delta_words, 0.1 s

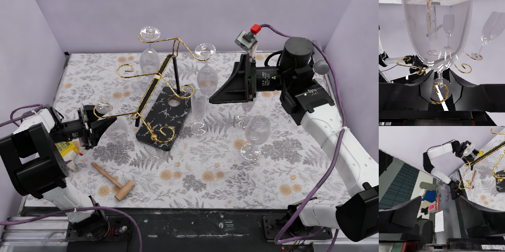R 47 539 408, -100 4 -1, 2 80 60, 91. L -262 734 490, 89 24 40, -41 -2 91, 39. Camera 940, -2 85 52, 100 2 0

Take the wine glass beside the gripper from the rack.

R open 1 L right 5 up 3 near 1 tipaway 0 close 13
